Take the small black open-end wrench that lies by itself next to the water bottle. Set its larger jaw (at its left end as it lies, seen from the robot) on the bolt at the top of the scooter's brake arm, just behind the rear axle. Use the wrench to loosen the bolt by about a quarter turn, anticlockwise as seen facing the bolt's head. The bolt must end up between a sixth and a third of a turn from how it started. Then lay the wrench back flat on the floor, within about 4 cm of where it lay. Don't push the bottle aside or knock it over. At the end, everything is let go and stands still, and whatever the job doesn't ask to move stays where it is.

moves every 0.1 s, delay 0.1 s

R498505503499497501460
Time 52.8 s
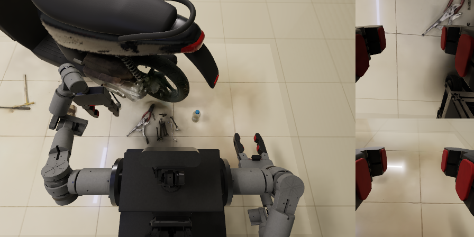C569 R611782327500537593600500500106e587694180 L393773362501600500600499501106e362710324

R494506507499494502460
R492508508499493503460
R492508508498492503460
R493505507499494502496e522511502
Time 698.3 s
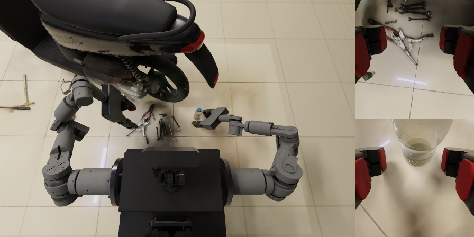C569 R548849383464587534567499574106e638718312 L434776356528596503509500400106e363714323

R495503505
R495502504
R495502503
R495502503
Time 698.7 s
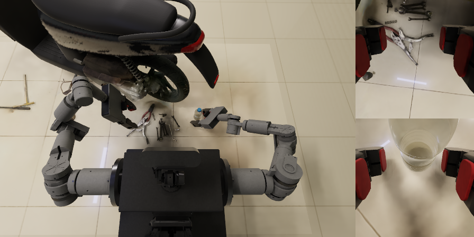C569 R546850385464587534568499574106e635719314 L434776356528596503509500400106e363714323

R496502503
R497501502
R497501502
R497501502
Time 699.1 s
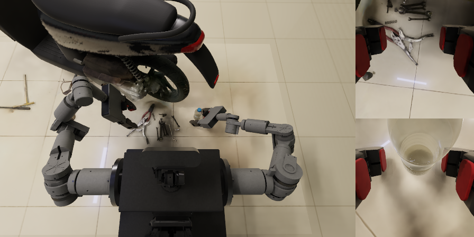C569 R544851386464587534568499574106e634719315 L434776356528596503509500400106e363714323

R498501502
R498501502
R497500502
R497500502
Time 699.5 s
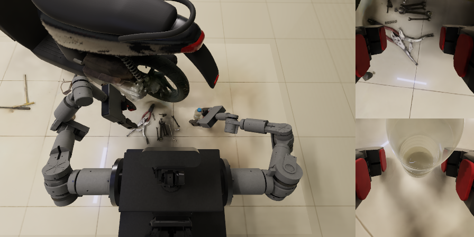C569 R543851387464587534568499574106e632719315 L434776356528596503509500400106e363714323

R498501502
R498501502
R498501502
R498501502
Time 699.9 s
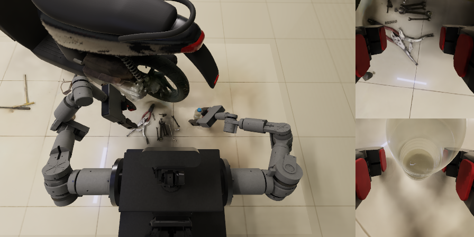C569 R542851388464587534568499574106e631719316 L434776356528596503509500400106e363714323

R497501502
R497500502
hold
hold
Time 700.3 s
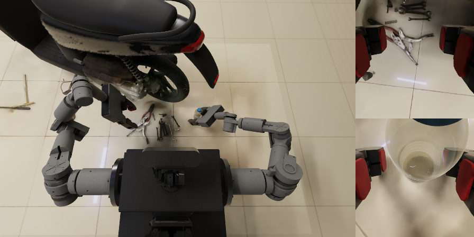C569 R541852389464587534568499574106e630719317 L434776356528596503509500400106e363714323

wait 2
R499500499
R499500498
R498500498
R497500498
R498500498
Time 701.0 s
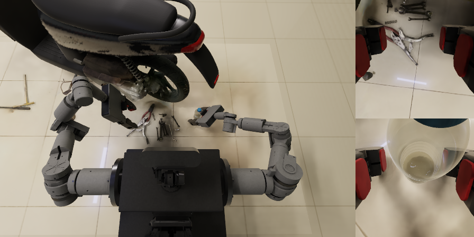C569 R541852388464587534567499574106e630719317 L434776356528596503509500400106e363714323

R498500497
R498500497
R499500498
R499500499
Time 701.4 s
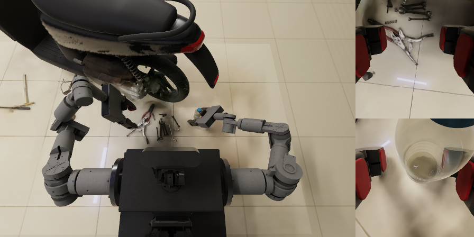C569 R540852387464587534567499574106e630720316 L434776356528596503509500400106e363714323

R498500498
R498500498
R498500498
R498500498
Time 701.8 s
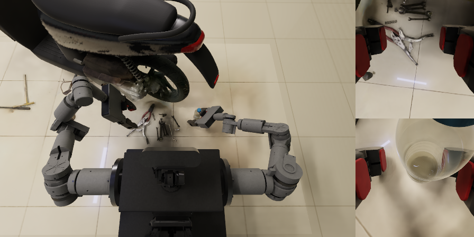C569 R540852387464587534567499574106e630720316 L434776356528596503509500400106e363714323

R498500498
R498500498
R498500498
R499500498
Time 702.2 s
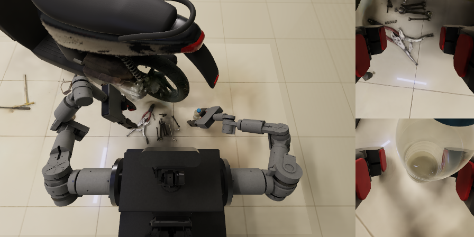C569 R539852386464587534567499574106e630721316 L434776356528596503509500400106e363714323

R498500498
R497500498
R498500498
R499500498
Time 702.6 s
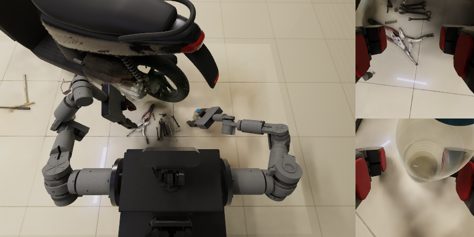C569 R538852385464587534567499574106e630721315 L434776356528596503509500400106e363714323

R498500498
R498500498
R499500498
R498500498
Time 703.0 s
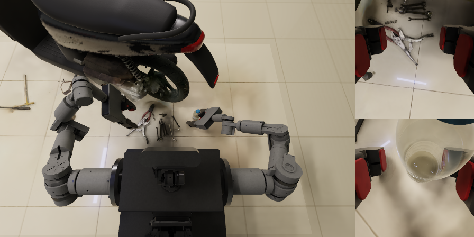C569 R538852384464587534567499574106e630722315 L434776356528596503509500400106e363714323

R498500498
R498500499e500506496
R498500498e500506496
R498500497
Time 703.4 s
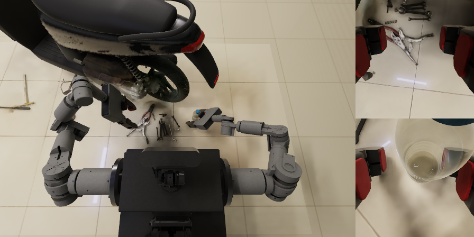C569 R537851384464587534567499574106e630723314 L434776356528596503509500400106e363714323

R498500498
R498500498
R499500498
R498500498
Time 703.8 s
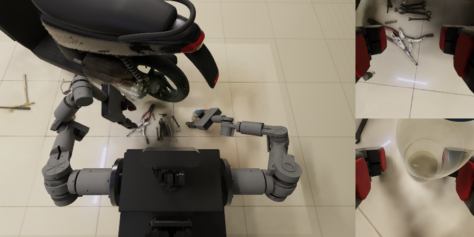C569 R536852383464587534567499574106e630724314 L434776356528596503509500400106e363714323

hold
hold
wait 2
R505500504499500501500
R509499508
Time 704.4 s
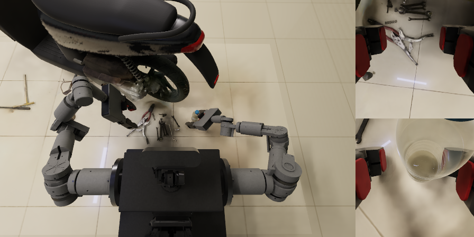C569 R536852382463587534567500574106e630724314 L434776356528596503509500400106e363714323

R508499508
R509498501
R510495494
R511494493
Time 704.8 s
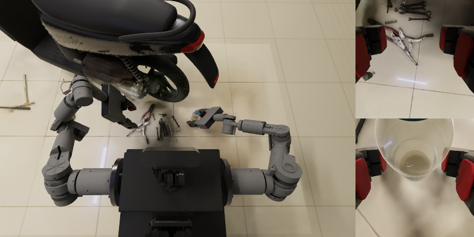C569 R539851384462587533567501574106e632722314 L434776356528596503509500400106e363714323

R513495493
R512494494
R512494494
R508497496
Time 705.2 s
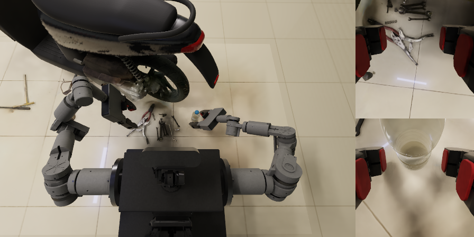C569 R544848381462587533567501574106e638720311 L434776356528596503509500400106e363714323

R517484488
R528470478
R532460478
R527455481
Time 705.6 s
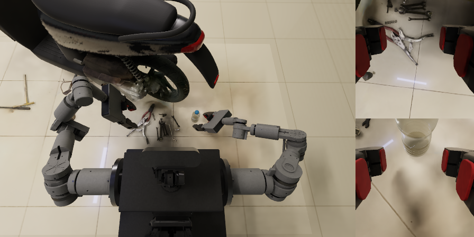C569 R551840373462587532567501574106e647716306 L434776356528596503509500400106e363714323

R515472490
R505492498
hold
hold
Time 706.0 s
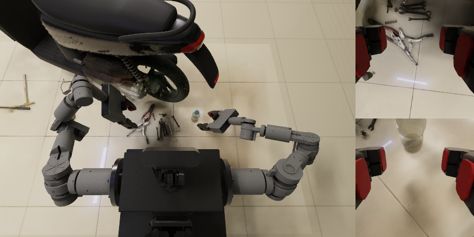C569 R557829371462586534567500574106e655710301 L434776356528596503509500400106e363714323

hold
hold
hold
hold
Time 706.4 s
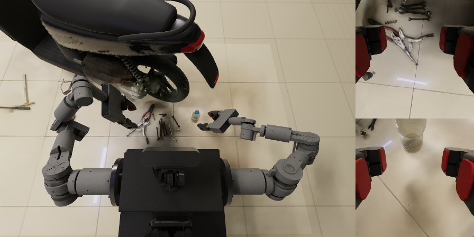C569 R557830371463586534567500574106e655710301 L434776356528596503509500400106e363714323

hold
hold
hold
hold
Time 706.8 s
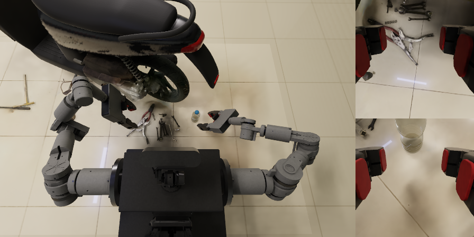C569 R557830371463586534567500574106e655710301 L434776356528596503509500400106e363714323

hold
hold
hold
hold
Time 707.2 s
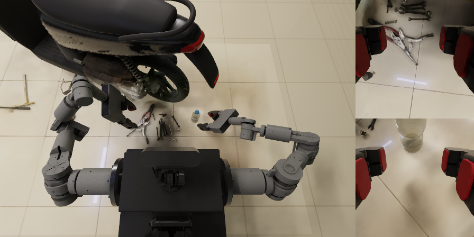C569 R557830371463586534567500574106e655710301 L434776356528596503509500400106e363714323

done
